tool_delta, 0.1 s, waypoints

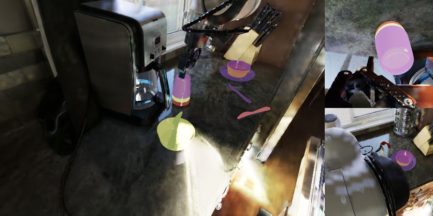R 98 293 609, -13 99 8, -51 0 -86, 80. Camera 430, 1 61 79, 100 -2 0

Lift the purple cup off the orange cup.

R495499531500498499501
